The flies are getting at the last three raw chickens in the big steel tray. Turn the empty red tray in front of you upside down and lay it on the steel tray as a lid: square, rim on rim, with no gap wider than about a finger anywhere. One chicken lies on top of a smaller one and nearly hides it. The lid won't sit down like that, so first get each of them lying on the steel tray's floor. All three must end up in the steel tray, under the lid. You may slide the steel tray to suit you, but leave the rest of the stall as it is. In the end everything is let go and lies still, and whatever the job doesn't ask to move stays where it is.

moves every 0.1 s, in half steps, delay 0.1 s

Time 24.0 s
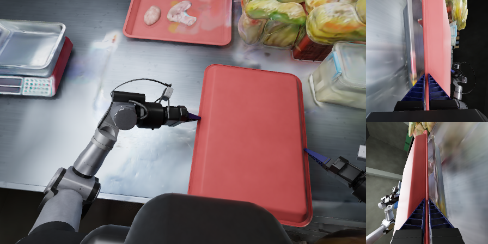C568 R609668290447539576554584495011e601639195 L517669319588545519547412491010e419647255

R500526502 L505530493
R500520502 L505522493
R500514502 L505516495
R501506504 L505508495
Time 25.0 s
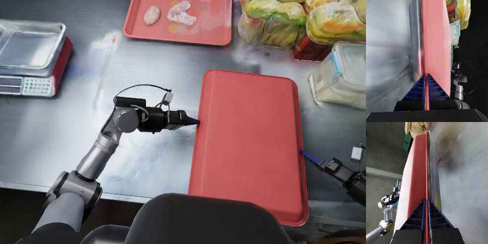C568 R609673290447539575555584495011e600640196 L517674319588544518546412492010e420649253

L503498495
L503498495
L503498497
L503500497
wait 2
R500498498500498500514 L500500498500502498514
R502500498500498500507 L500500498500502498508
R507500496 L493498504500498498505
R515502495 L484500510
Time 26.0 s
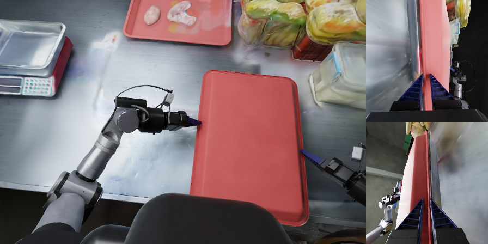C568 R610672290447539575555583496019e601639197 L517674318588544517545411491019e420649253

R519500494 L478500513
R521500493 L476498513
R523504491 L474500512
R522504489 L472500512
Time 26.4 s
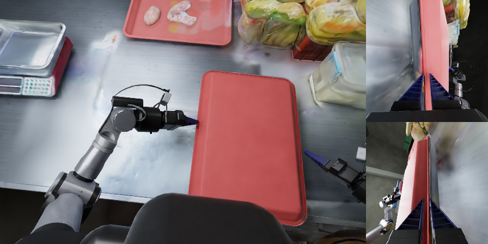C568 R614672289447538575555583496018e603637198 L514673319589543518545411491018e419648253

R527486484498502500504 L465486508500500502505
R530470479 L457472508500500502505
R532442470498502500526 L452438505502500500526
R533424462498500500524 L449418501500498500523
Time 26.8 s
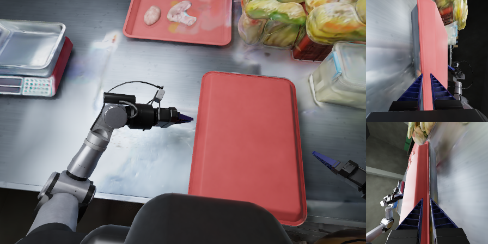C568 R618666287447538576554584496026e606634198 L508668320588543517545411491027e415646253

R531414462500500498540e529446467 L453408500502498502540
R527418465498500498536e527444465 L461408498502500502537
R519444473496500499540 L471428500502500500540
R513460483498500498530 L480450502504500499530
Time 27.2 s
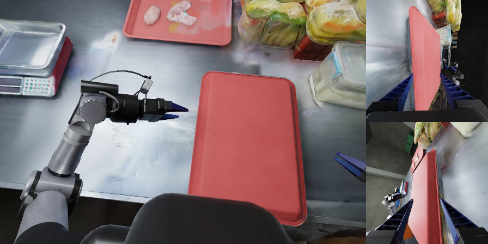C568 R623649280447538576554584497079e610625193 L500651319588544517545411492080e408641255

R506484489498502498517 L488478501502500502517
R503498493498502498506 L493492504502500502505
R501506496 L495500503
R503506495 L495502505
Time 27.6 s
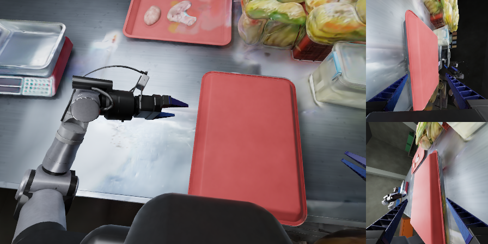C568 R624645279447538576555583496102e611623192 L499646318588543518545411491103e406639256

R503506495 L495502505
R503506495 L495502503
R502504498
hold
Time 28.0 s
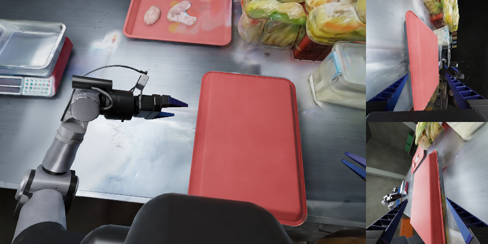C568 R624645279448539576555583496102e611623191 L498646319588544518546411491103e406639256

hold
hold
hold
hold
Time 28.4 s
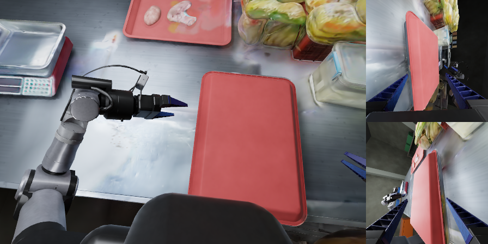C568 R624645279448539576555583495102e611623191 L498646319588544518546412491103e406639256

hold
hold
hold
hold
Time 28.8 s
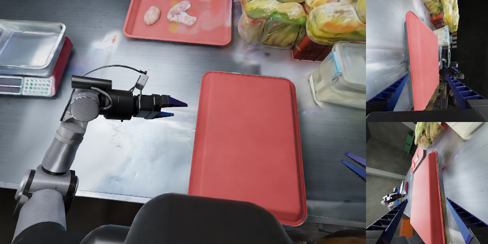C568 R624645279448539576555583495102e611623191 L498646319588544518546412491103e406639256

hold
hold
hold
hold
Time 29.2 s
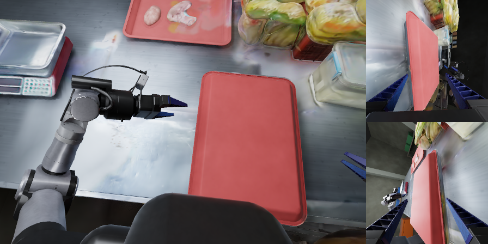C568 R624645279448539576555583495102e611623191 L498646319588544518546412491103e406639256

done
